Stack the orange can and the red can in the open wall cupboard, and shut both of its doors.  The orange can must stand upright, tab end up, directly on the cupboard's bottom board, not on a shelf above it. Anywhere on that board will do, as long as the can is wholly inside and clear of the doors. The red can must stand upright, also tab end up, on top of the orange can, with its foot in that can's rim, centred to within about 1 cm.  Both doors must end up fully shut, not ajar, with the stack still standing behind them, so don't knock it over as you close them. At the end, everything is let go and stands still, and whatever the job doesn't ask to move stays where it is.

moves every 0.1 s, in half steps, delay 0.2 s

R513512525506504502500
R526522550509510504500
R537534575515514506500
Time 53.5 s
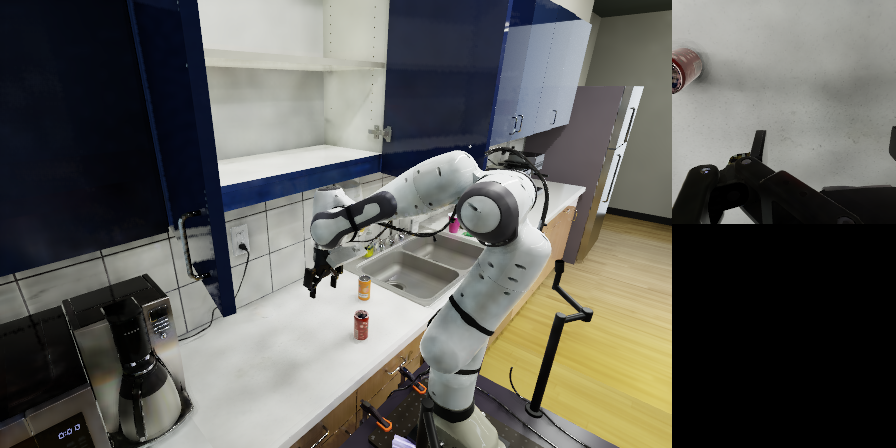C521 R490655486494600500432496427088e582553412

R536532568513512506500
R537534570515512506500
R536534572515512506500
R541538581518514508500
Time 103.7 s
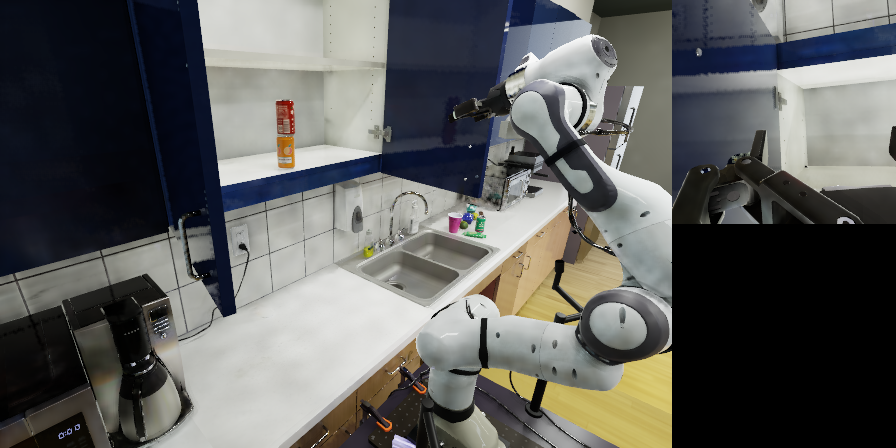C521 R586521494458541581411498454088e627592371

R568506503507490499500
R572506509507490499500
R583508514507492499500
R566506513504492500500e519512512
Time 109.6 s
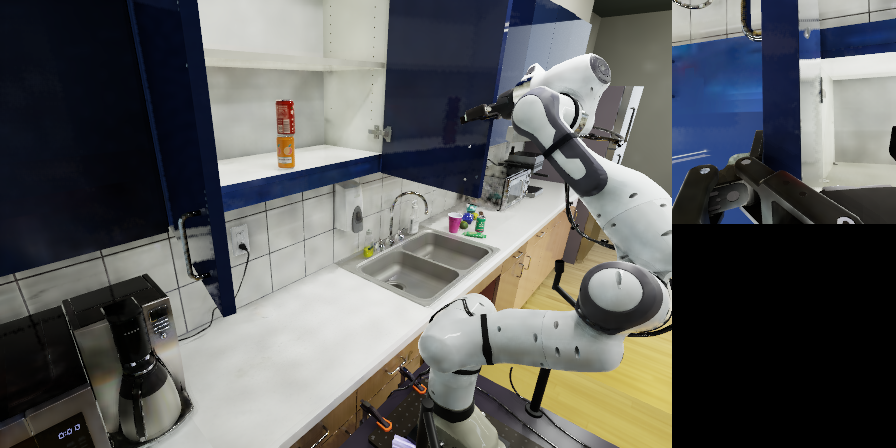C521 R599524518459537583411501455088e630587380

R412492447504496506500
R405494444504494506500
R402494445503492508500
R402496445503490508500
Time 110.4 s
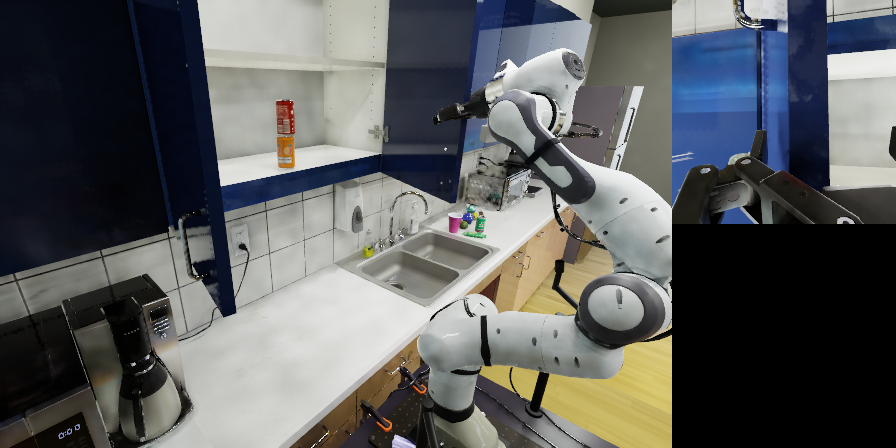C521 R576523507455538581413502450088e627588375

R427490458503492508500
R422490460503492508500
R416488464503490508500
R404486465505490509500
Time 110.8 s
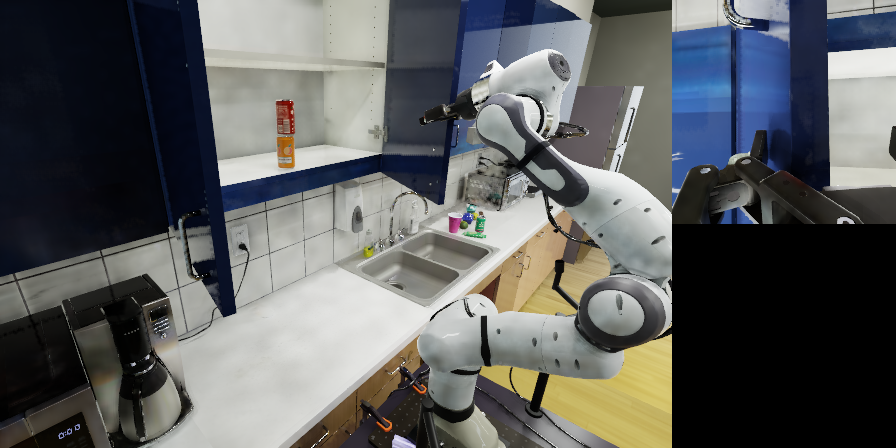C521 R566524503452537579415502447088e627587375

R419486470503490508500e503498503
R412486473503490508500
R407484478503490508500
R399482481503490508500
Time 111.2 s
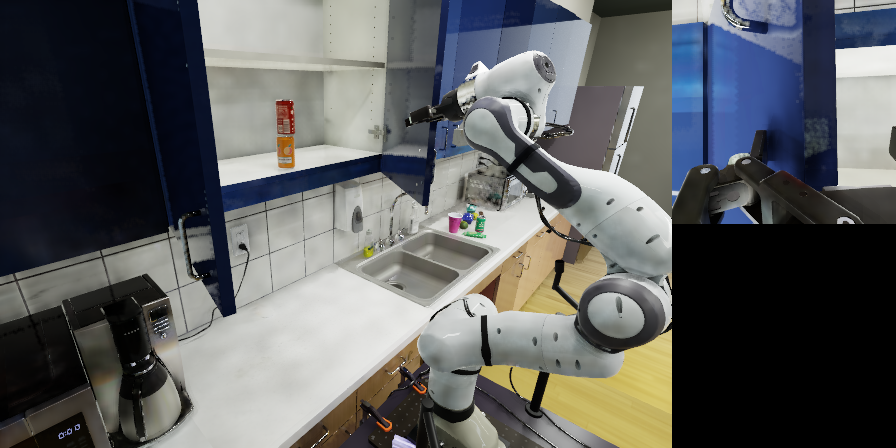C521 R555524500448537577417502444088e626586375

R417482481503492508500
R410482485503492508500
R407482488503490508500
R397480486503490508500
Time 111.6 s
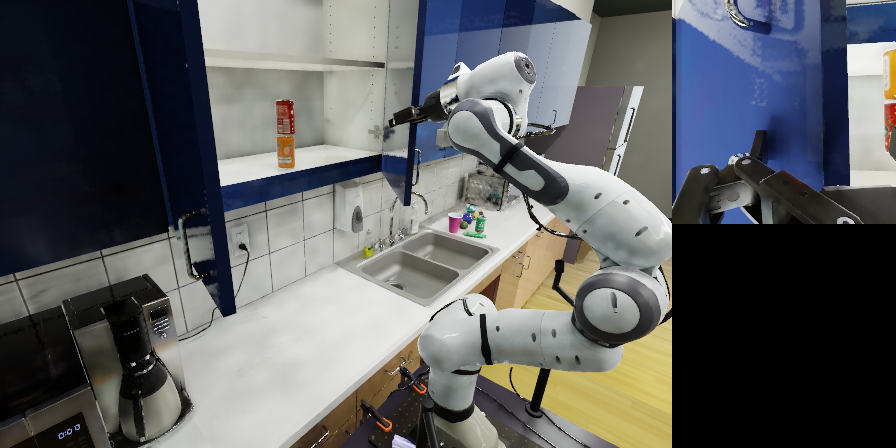C521 R543524499445537575420502441088e624583376

R415480485503490508500
R411480490501490507500
R407480495501490507500
R399476498503488508500
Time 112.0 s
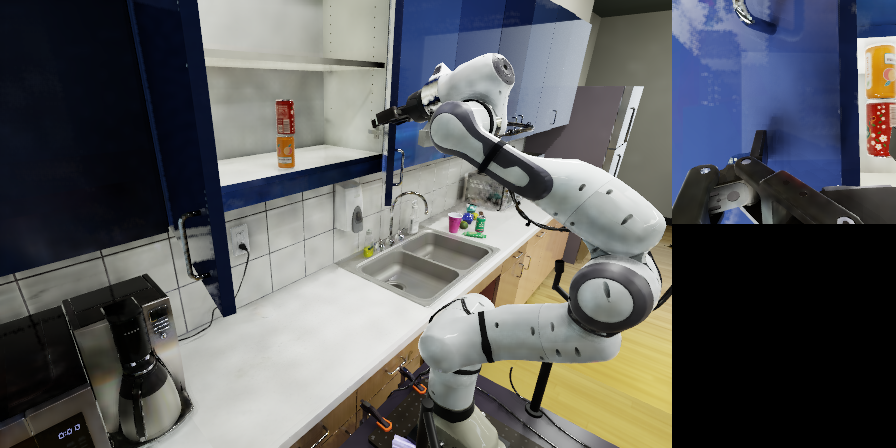C521 R531525500442537573422502438088e622579379

R415474494503490508500
R411474499503490508500
R408470502501490507500
R400466505501488507500
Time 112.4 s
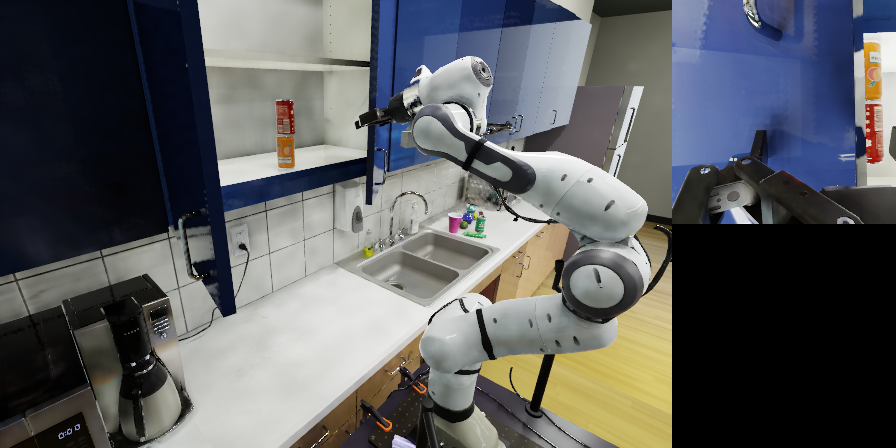C521 R521526501440537571424502435088e620575383

R416466499501490507500
R413466506503488508500
R408464511503488508500
R401462516503488508500
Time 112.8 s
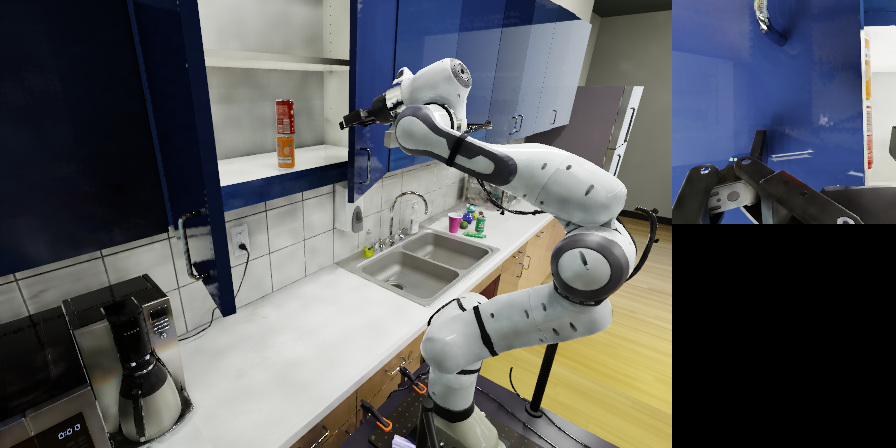C521 R509526505437537568427502431088e616570389

R420462509503488508500
R417462516501488507500
R415462520503486508500
R414460522504486506500
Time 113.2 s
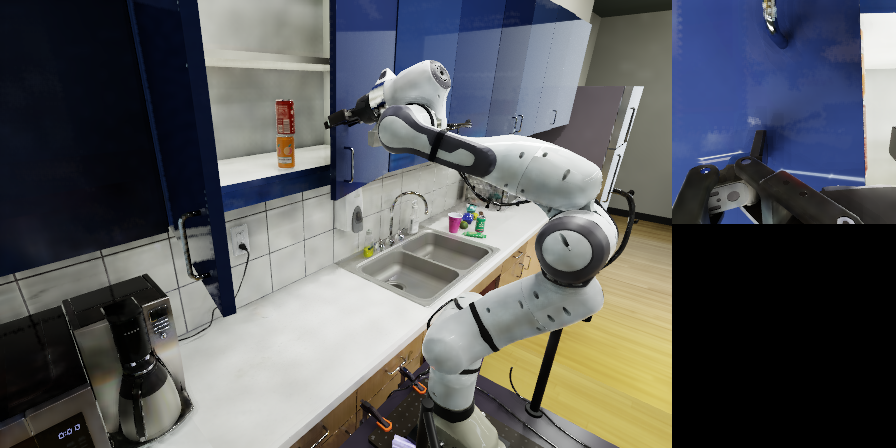C521 R498527510434537566430501429088e611564395

R423460517507486505500
R429460513507488505500
R440460509507492505500
R450458500507492505500
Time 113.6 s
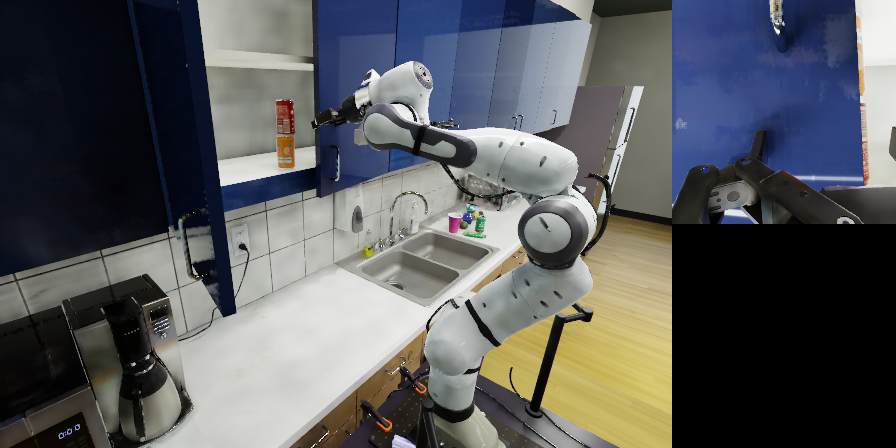C521 R490527515432537563432499427088e607560401

R458458497507494505500
R463458495507492505500
R470458489507492505500
R473460486507492505500
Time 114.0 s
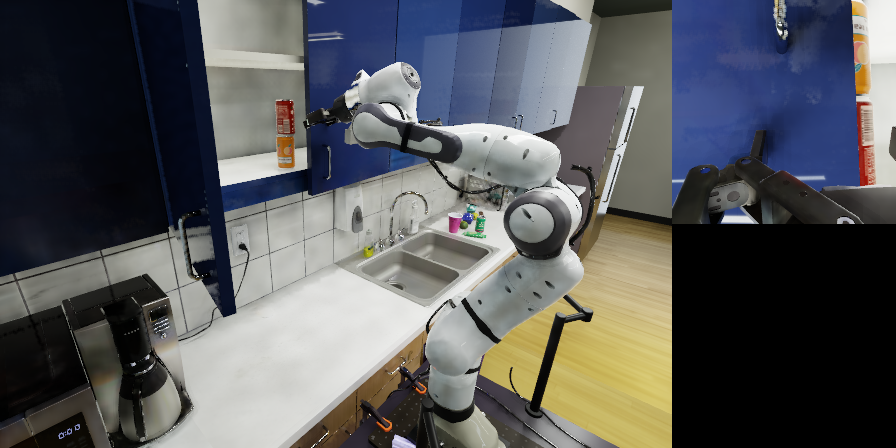C521 R483527520432537563432500426088e602557406

R474460484506494507500
R474460484506494507500
R472460484506494507500
R472460484505494504500
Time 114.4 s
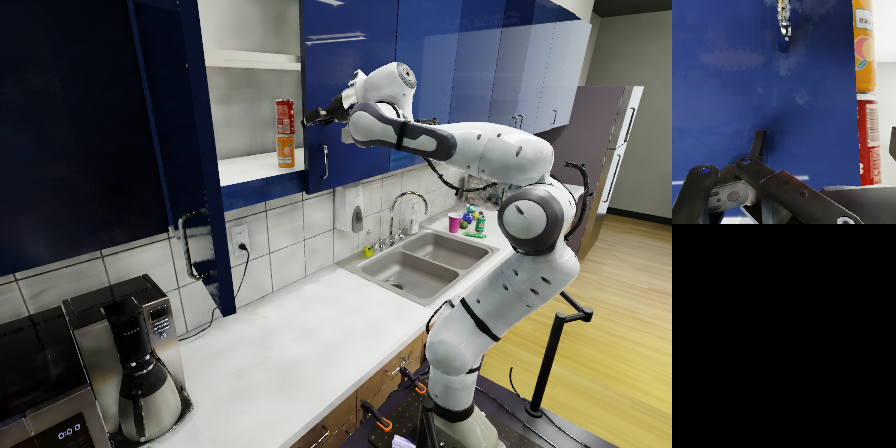C521 R481527522431537562433500426088e600557408

R471460487507494505500
R471460487507494505500
R471460487507494505500
R471460487507494505500
R471460487507494505500
R471460487507494505500
R471460487507494505500
R471460487507494505500
R471460487507494505500
R484460461507494505500
R498460434507494505500
R512460407507494505500
R516464407505494504500
R528474390
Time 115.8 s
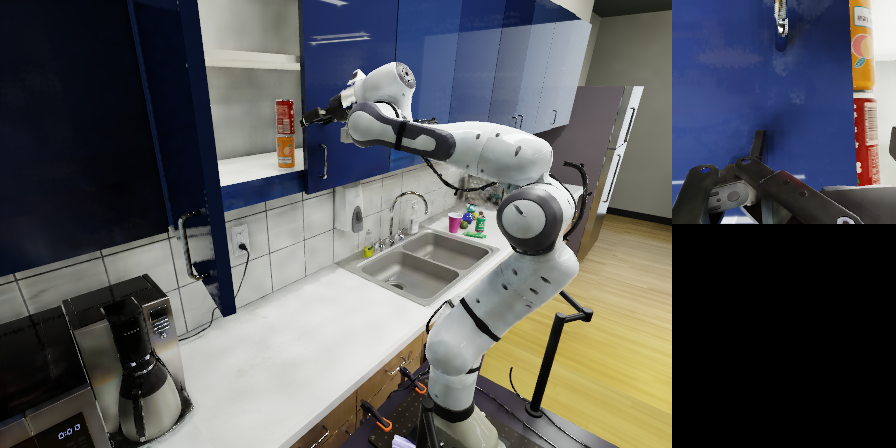C521 R480526521431537562433500426088e600557407

R534484382
R536488370
R531490387501502503500
R528492386
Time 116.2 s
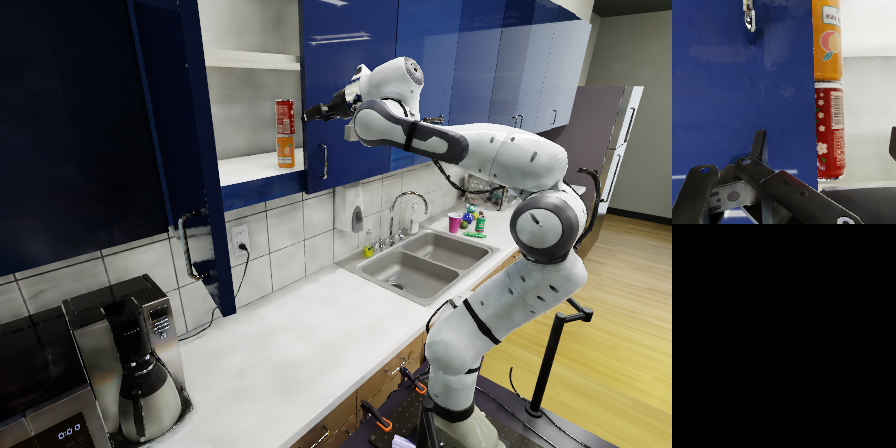C521 R482523513429535561435500424088e603558404

R522494383
R519494375
R518492392
R519492391504504502500
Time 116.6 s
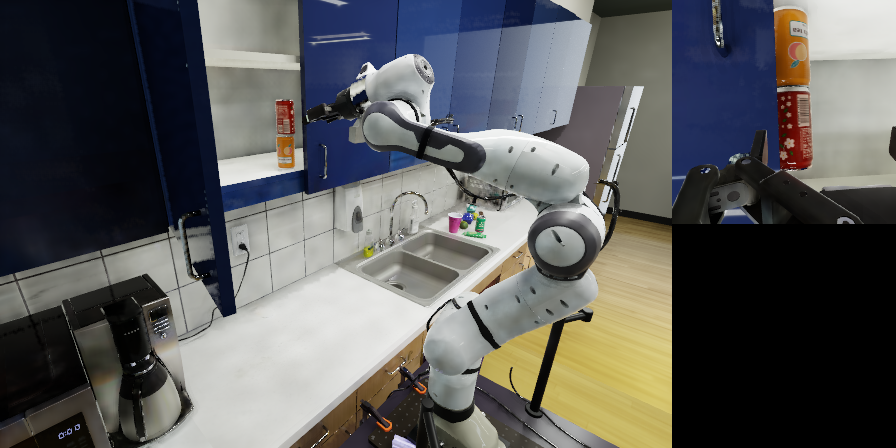C521 R484523498429536560435499424088e608563396

R520492389504506502500
R516492381504506502500
R518492397504506502500
R521492396504506502500
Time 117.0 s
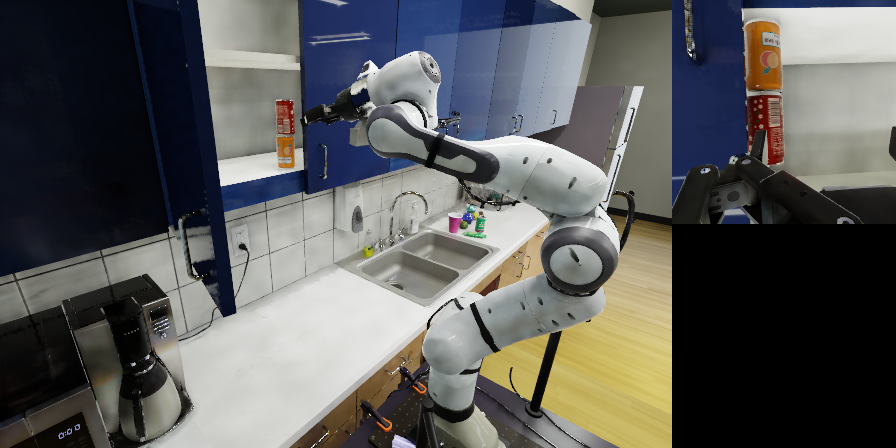C521 R484523488429536560435499424088e611566391

R522492394504506502500
R520492382504506502500
R519492399506506502500
R520492398506506502500
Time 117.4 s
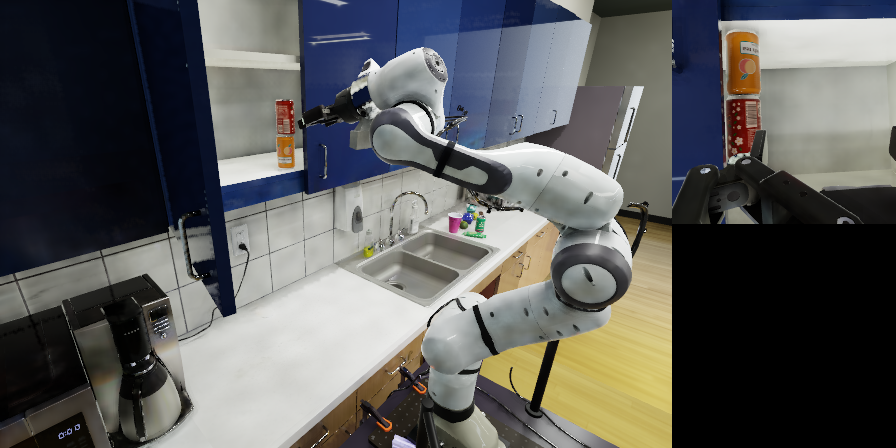C521 R484523474429536561435499424088e613569385

R523492397506506502500
R521492385503506503500
R523492401505506504500
R524490399505506504500
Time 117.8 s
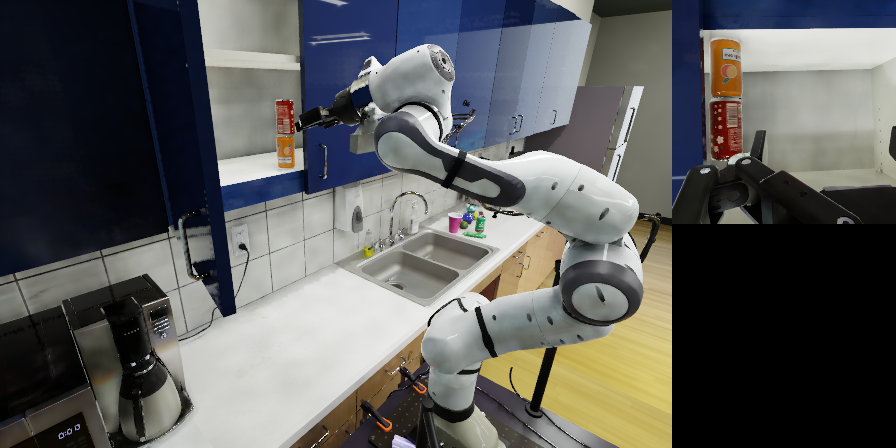C521 R484523461430536561435500424088e615573381

R524490395505506504500
R521490385503506503500
R521488400503506503500
R522484398502506505500
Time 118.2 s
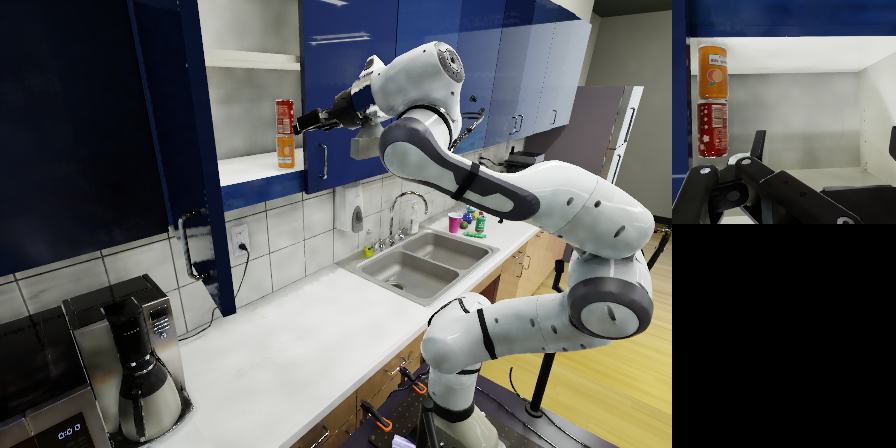C521 R484524450430536561434501425088e617576377

R522482394502506505500
R520482382502504505500
R520482398502504505500
R522482394502504505500
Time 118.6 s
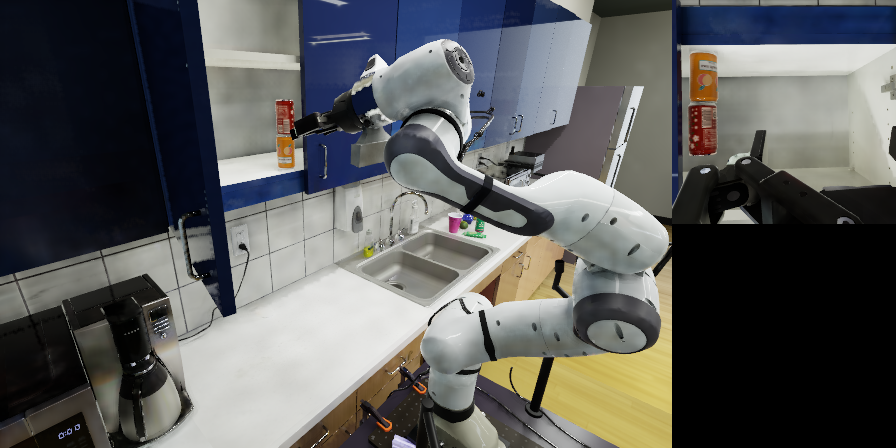C521 R485524438431536562433501425088e618579374

R523482392501504507500
R521482381499504506500
R522482398501504507500
R522482394502506505500
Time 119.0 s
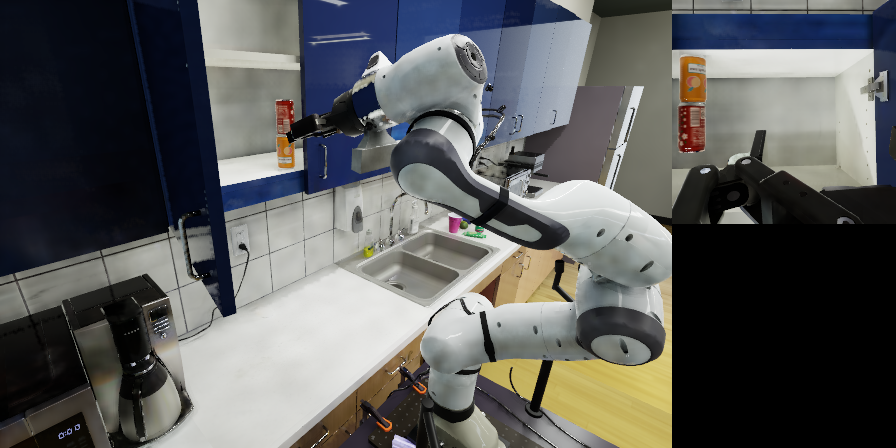C521 R485524428431536563433502426088e618581372

R523484392502506505500
R521484381501506507500
R522484398501504507500
R524484395501504507500
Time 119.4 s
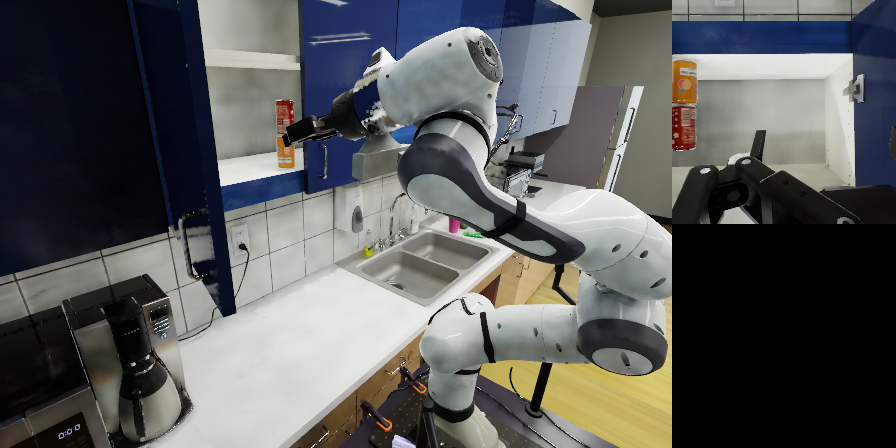C521 R485524414431536563433502426088e617583369

R525484391501504507500
R524484380499504506500
R525486397501504507500
R524486395501506507500
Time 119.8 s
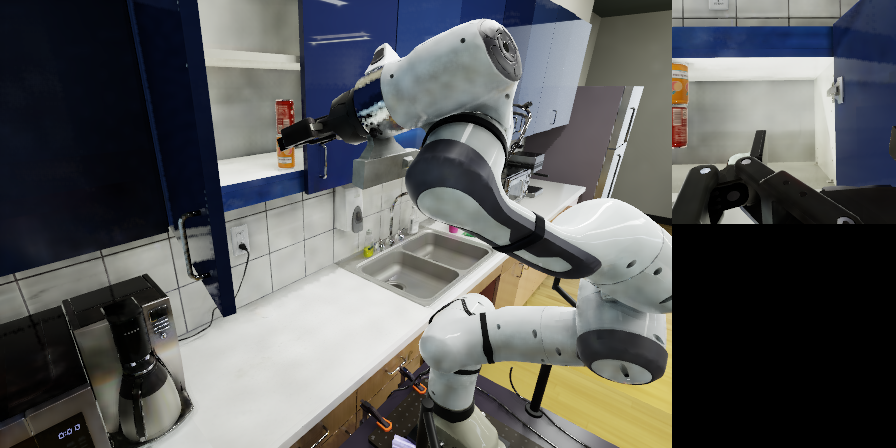C521 R485524404431536563433502426088e616584367

R525486391501506507500
R524486380501506507500
R524486395501504507500
R520486393501504507500
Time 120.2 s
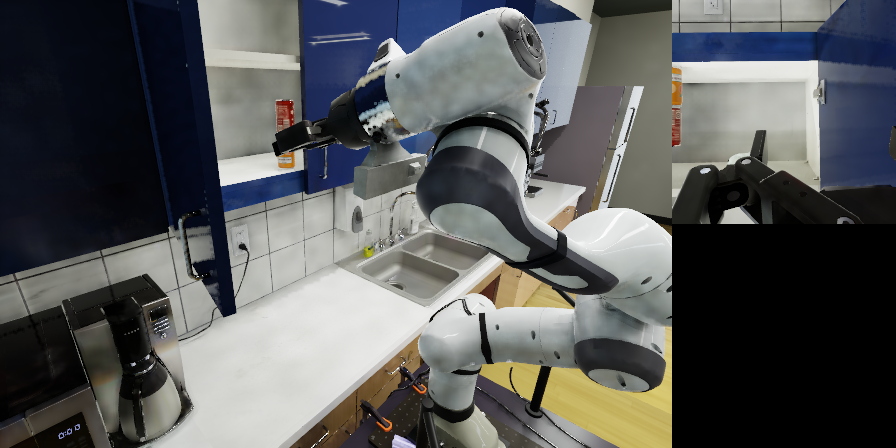C521 R485524390432536564432502427088e613585364

R516486392501504507500
R513486379499504506500
R512488396499504506500
R493486399499504506500
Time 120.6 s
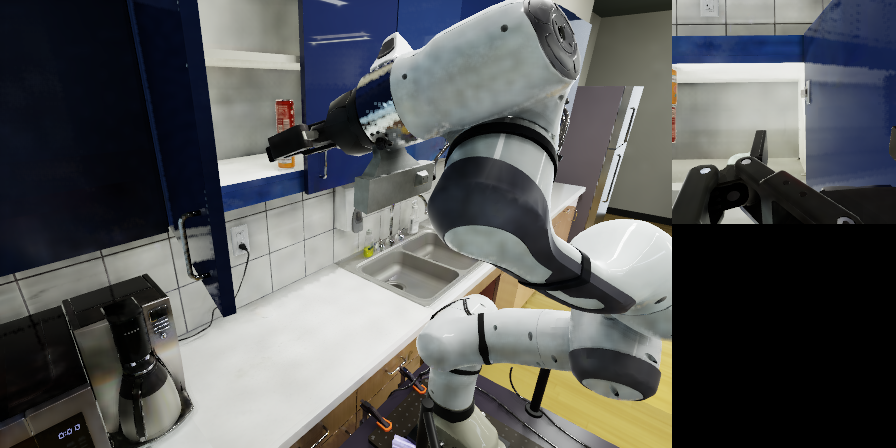C521 R485524378433536565431502427088e609586361

R477486401
R466486398
R473486412
R472486423
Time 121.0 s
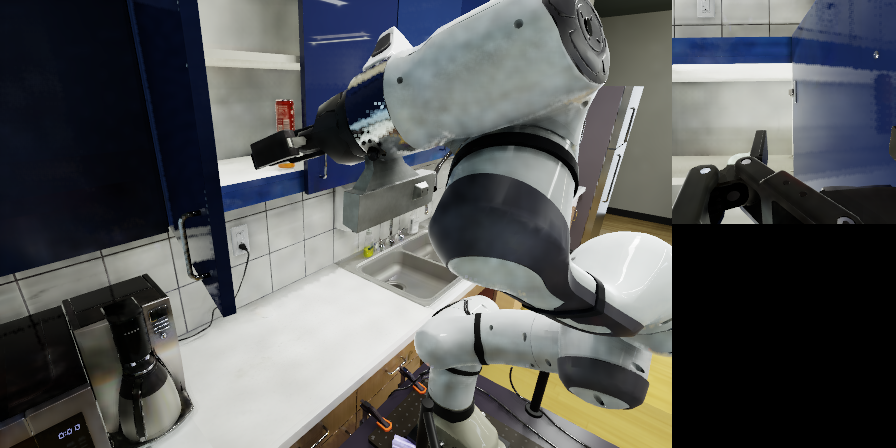C521 R481524368433535566430502428088e603586358

R476488433
R479490437
R482492440
R488492442
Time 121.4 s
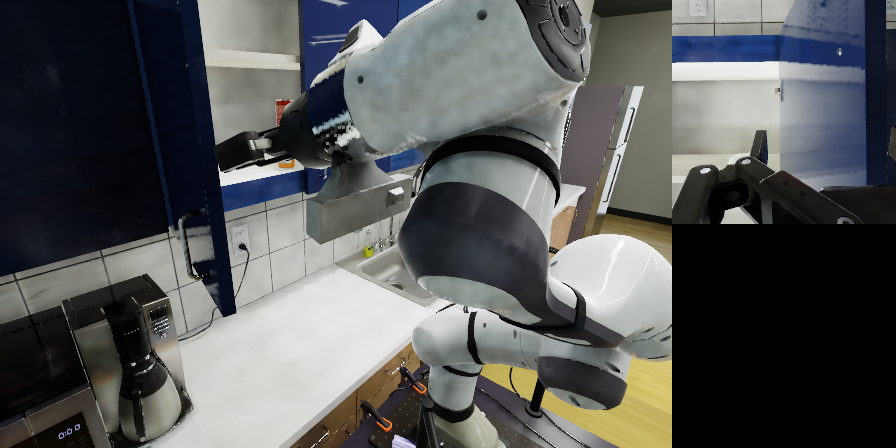C521 R474523362434535567429502429088e595584356

R496492444
R500494445
R503496447
R503496447
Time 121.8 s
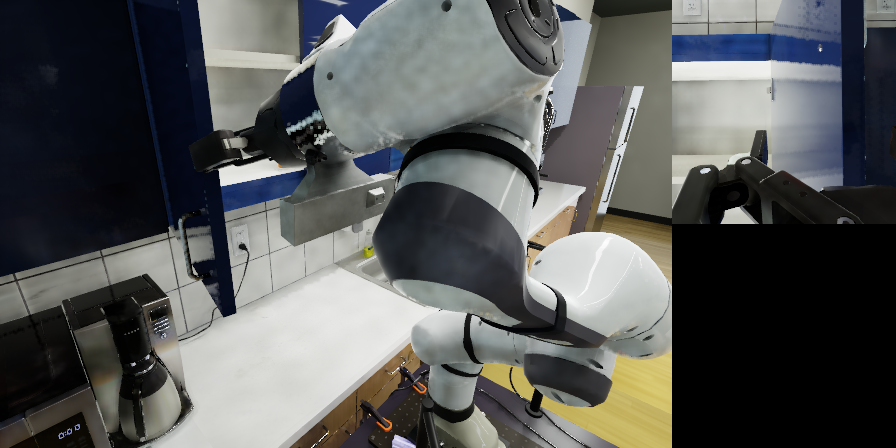C521 R469522360434535567429502429088e589582356

R502498449
R506498450
R511498455
R515498456
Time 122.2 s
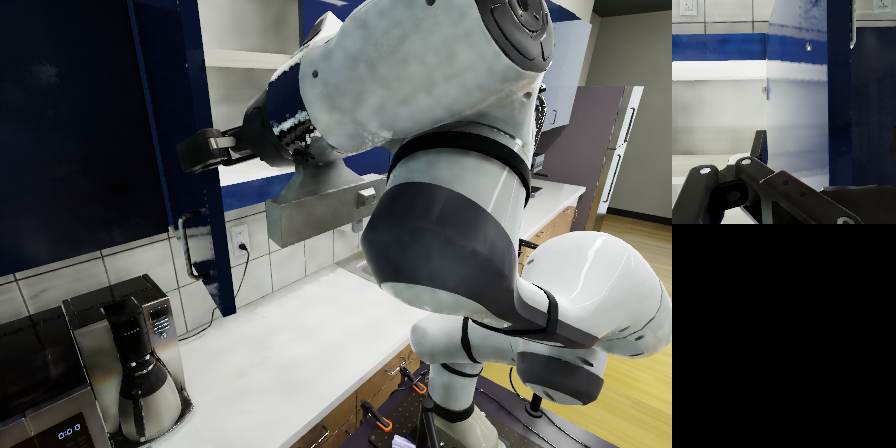C521 R467522358434535566430502429088e587582356

R518498458
R519500456
R518500462
R515500476
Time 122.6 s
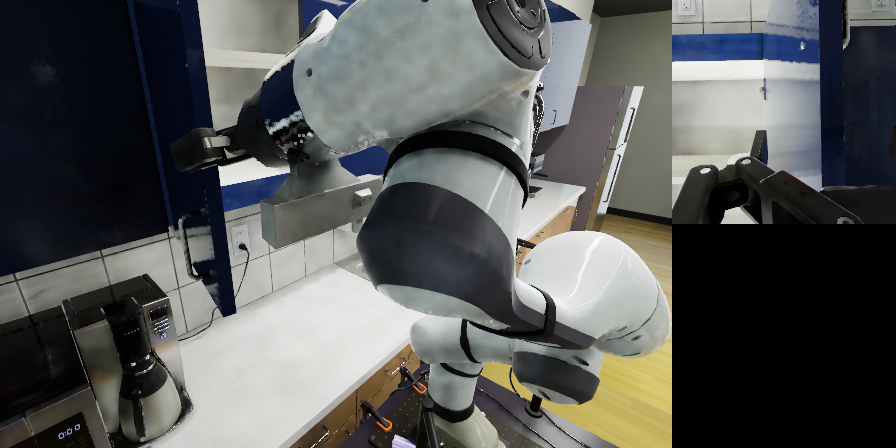C521 R466522356434535566430501429088e586581356

R508500491
R506500502
R501500507
R501500509
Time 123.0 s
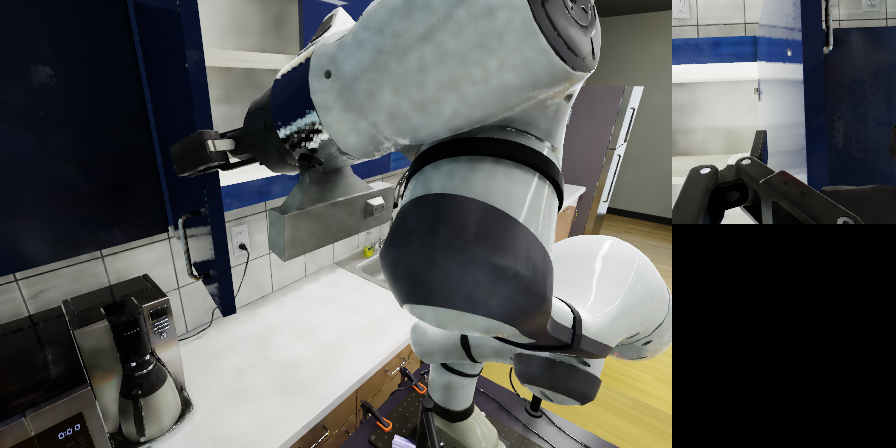C521 R468522351432534565430499428088e586582356

R499500506
R498502504
hold
hold
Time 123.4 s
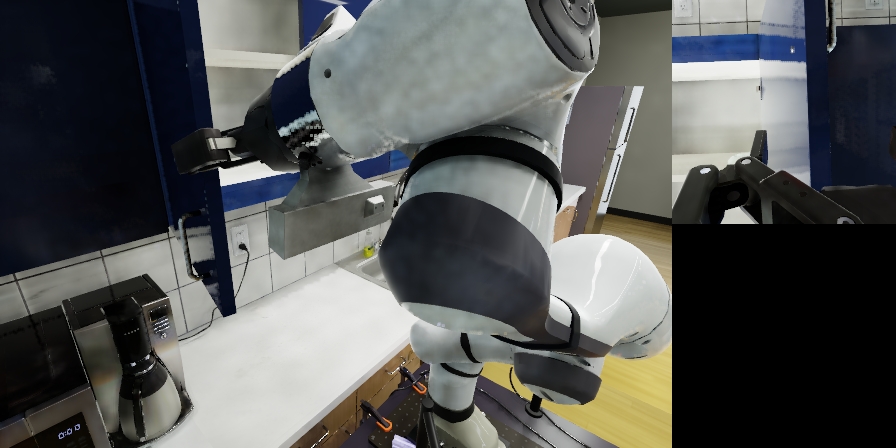C521 R468522352433534566430500429088e586581356

hold
hold
hold
hold
hold
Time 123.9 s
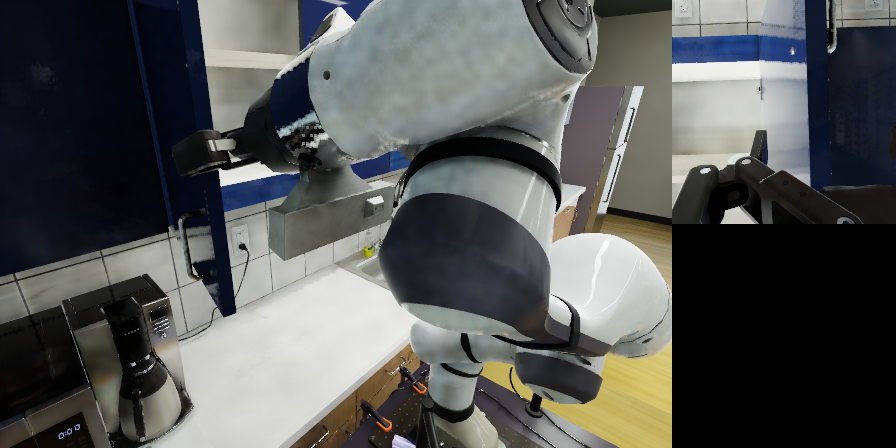C521 R468522352433534566430500429088e586581356

hold
R479498524500502500500
R461498546500504500500
R459496544
R456492553
R458490558
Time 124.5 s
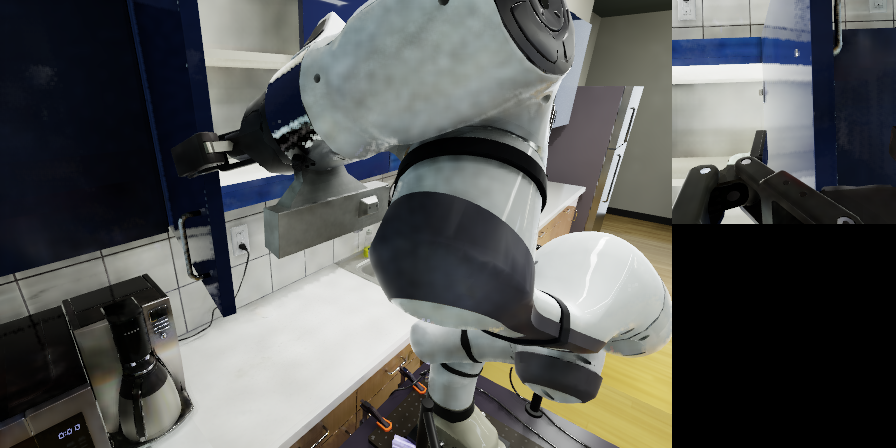C521 R467523355434535566429500430088e586581356

R468492569
R480490581
R517490581
R551490574504498500500
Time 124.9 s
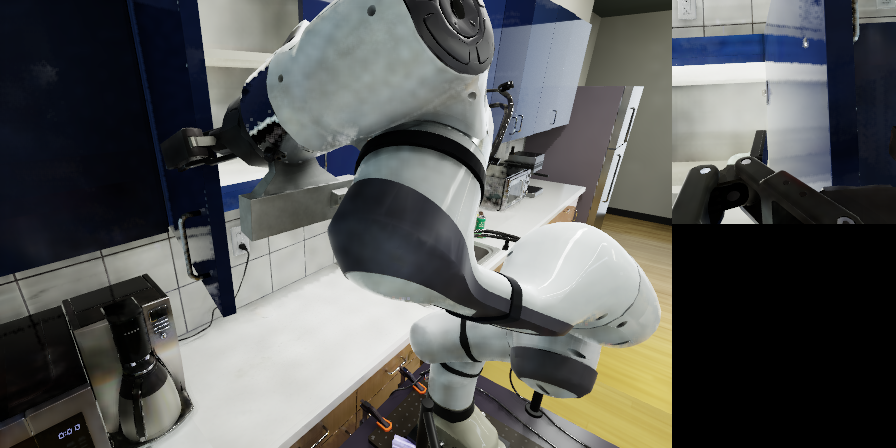C521 R461523364435536567428499431088e585580357

R560492554506496501500
R571492552506496501500
R578492562508500501500
R579490569508500501500
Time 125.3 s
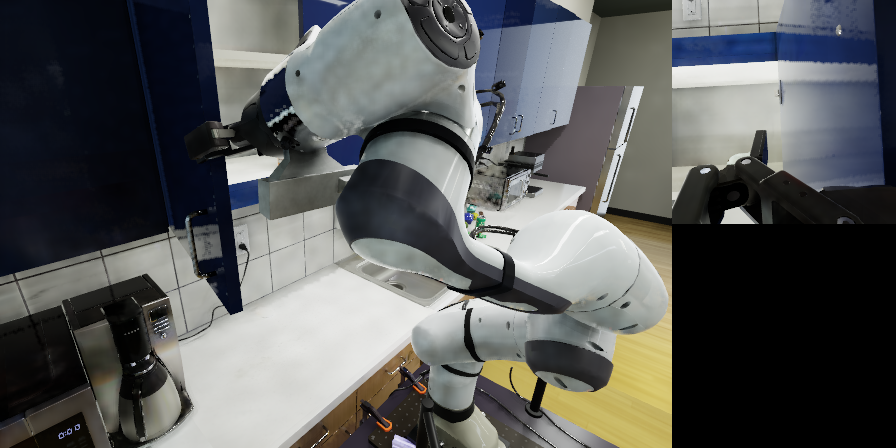C521 R464523373435537566428498430088e592579359

R582490577509502504500
R583490581509502504500
R585490587509502504500
R570490569507500503500
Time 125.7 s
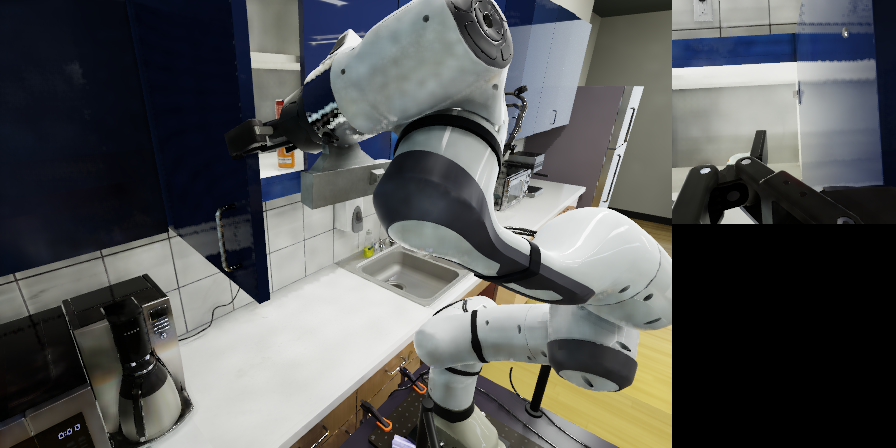C521 R473523381435538566429498430088e601581361

R568490570507500503500
R568488575507500503500
R571486583509500504500
R563486571507500503500
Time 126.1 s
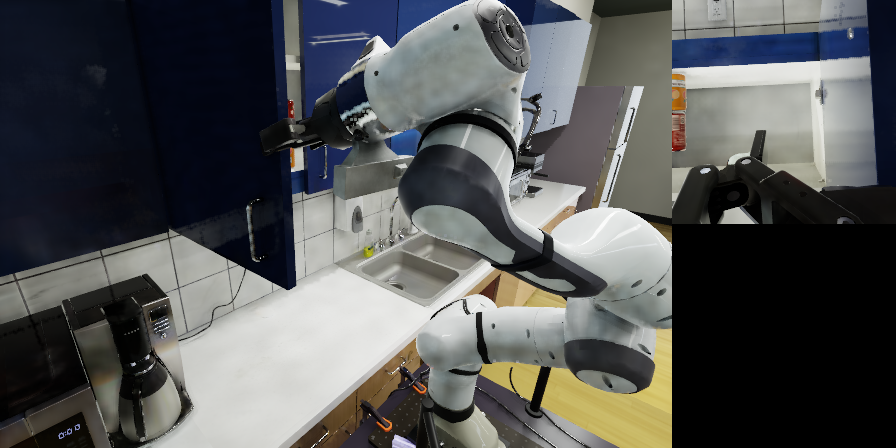C521 R481524390435538566428499430088e608584362

R563486577507500503500
R562486579507500503500
R564486589507500505500
R556486572507500505500
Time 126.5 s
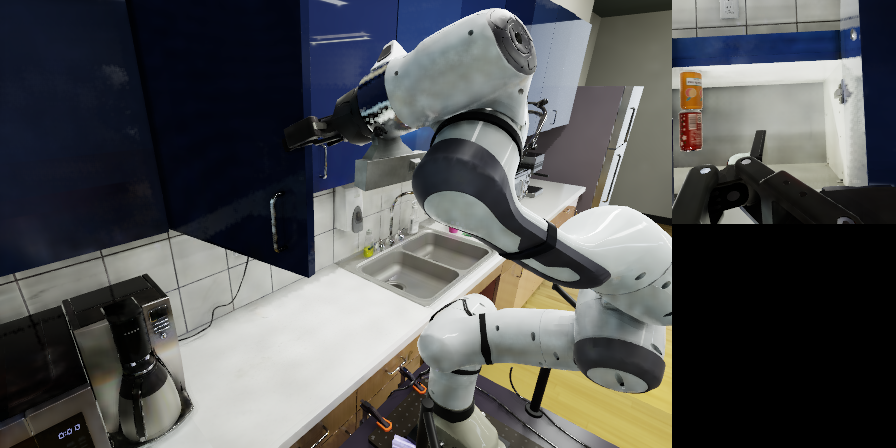C521 R488524401435538566428499430088e614586364

R556486578507500505500
R554486582507500505500
R557484590507500505500
R552484577507500505500
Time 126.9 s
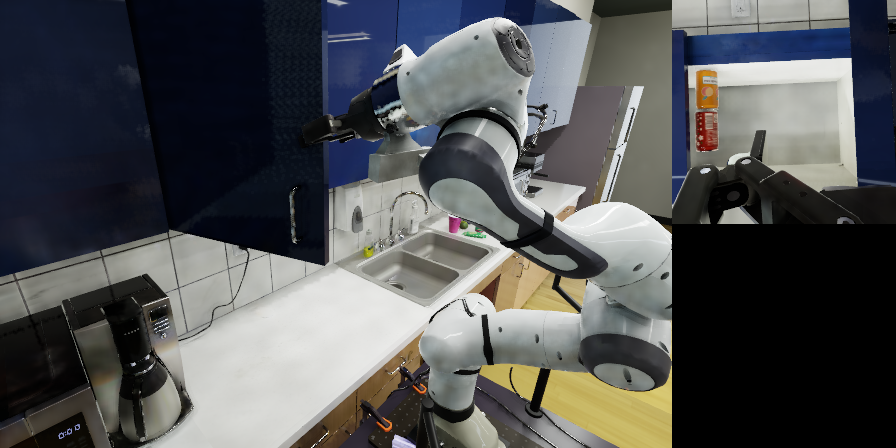C521 R494524412436538567428499431088e618587366

R548484580507498505500
R546484585507498505500
R547484592507498505500
R545484578507500505500
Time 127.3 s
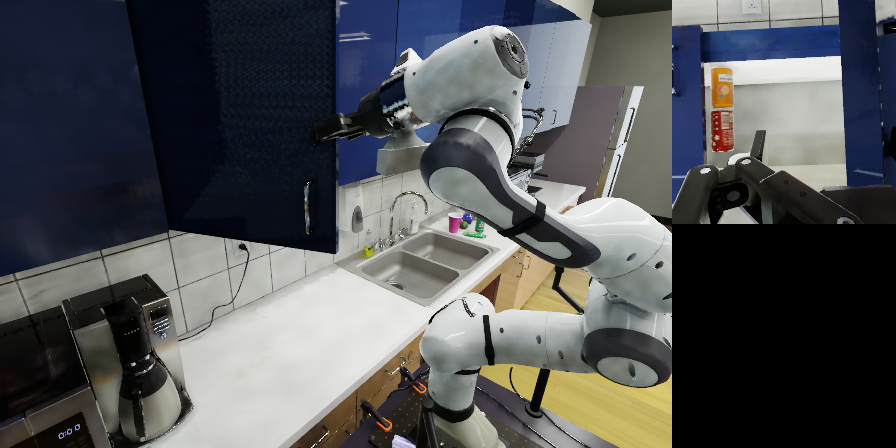C521 R498524423436537567428499431088e621588368

R541484581507500505500
R538482584507500505500
R538480595507498505500
R533480580507498505500
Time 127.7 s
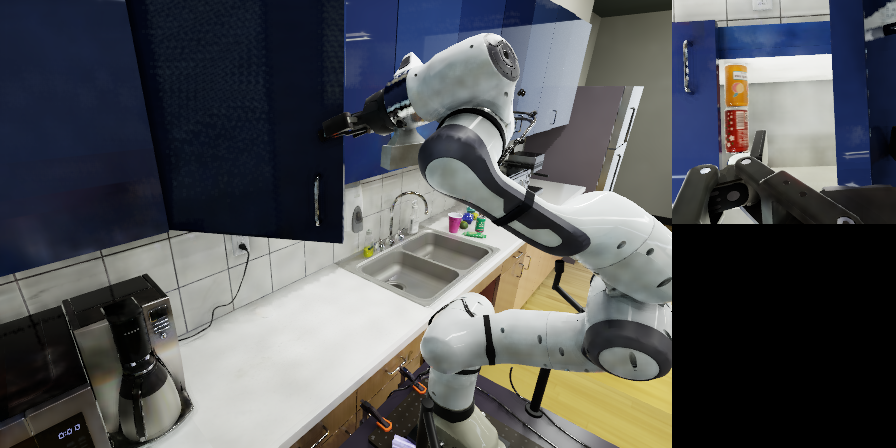C521 R500524434436537567427499431088e623588370

R529480584505498504500
R525478589505498504500
R521476598505498504500
R519476582505498504500
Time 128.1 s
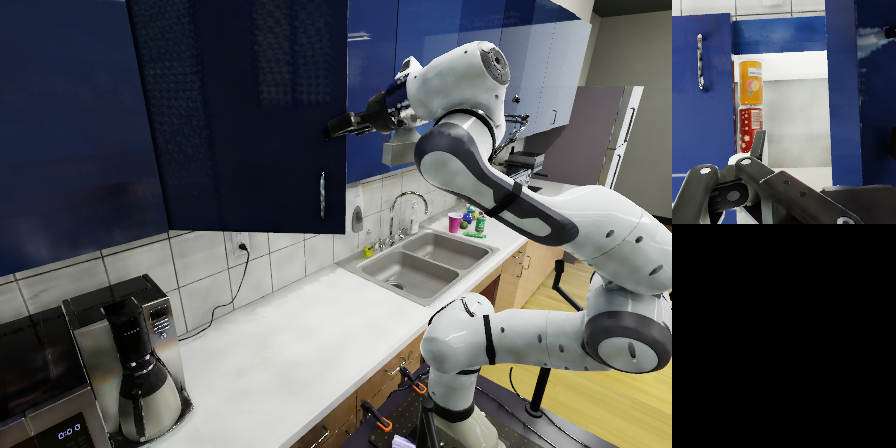C521 R502525446436537567427499431088e623586372

R515476587505498504500
R511476590505498504500
R511474601507500505500
R514474584505500504500
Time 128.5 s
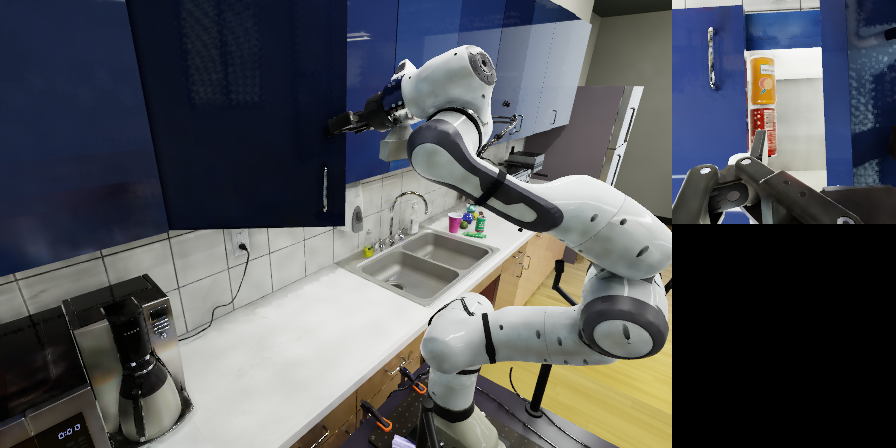C521 R502525458436537567428500431088e622583375

R508474588505500504500
R504472591505500504500
R502468601507500505500
R509468586507500505500
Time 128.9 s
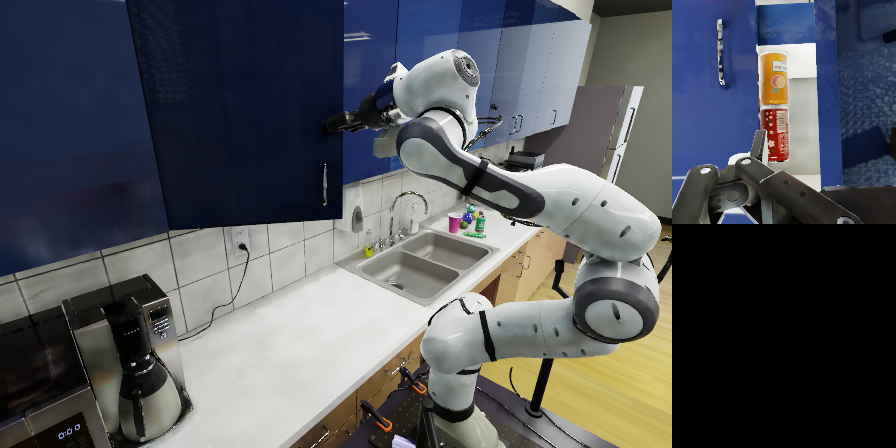C521 R500526470436537567428500431088e620578378

R502466590505500504500
R500464591505500504500
R496458601506500507500
R502456586506502507500
